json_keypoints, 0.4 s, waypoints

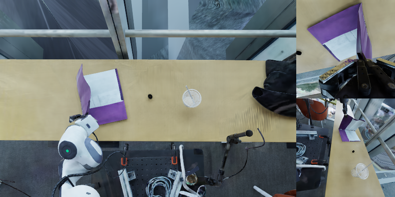R 494 317 216, 46 3 -89, 15 98 11, 2. Camera 357 23 1513, 17 0 -99, 2 -100 0
{"arm": {"points": [439.1, 313.1, 322.1, 492.7, 306.3, 214.4, 495.9, 327.7, 216.9]}}

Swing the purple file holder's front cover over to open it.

{"arm": {"points": [423.1, 384.8, 317.6, 484.7, 347.7, 221.0, 488.2, 367.1, 217.8]}}
